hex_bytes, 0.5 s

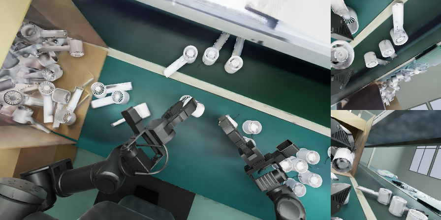R 188 623 15, -64 -2 77, 25 94 22, 73. L 68 605 69, 63 47 62, 57 -82 5, 56. Camera 758, -1 100 8, 100 1 0

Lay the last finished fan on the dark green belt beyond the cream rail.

7C67E397593E5C044C5147F07D578C91D898A31DE1
